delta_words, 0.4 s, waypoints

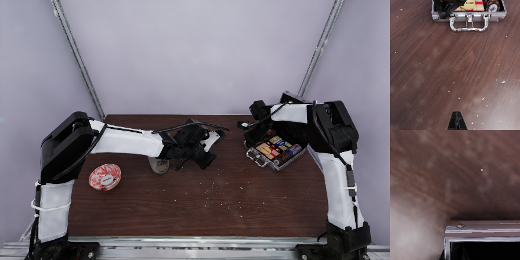R 266 625 645, -15 96 23, 82 0 57, 13. L 71 533 482, 63 66 40, 53 0 -85, 0. Camera 652, 0 63 77, 100 0 0

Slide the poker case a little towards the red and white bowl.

R left 30 up 10 near 4 tipaway 0 close 6 L right 0 tipaway 0
